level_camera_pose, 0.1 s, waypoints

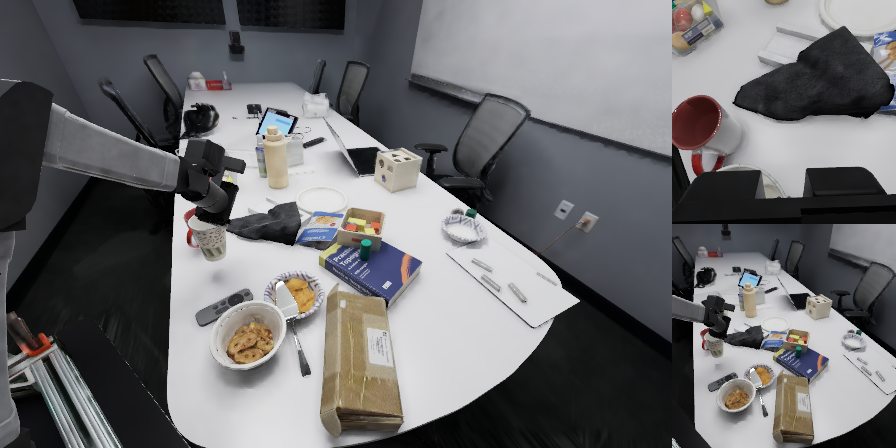R -271 416 543, -4 72 70, 98 16 -11, 5. Camera 580, 2 59 80, 100 -4 0
R432604386496572570598516489005

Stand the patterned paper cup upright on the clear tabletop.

R435610379499568573598514488003
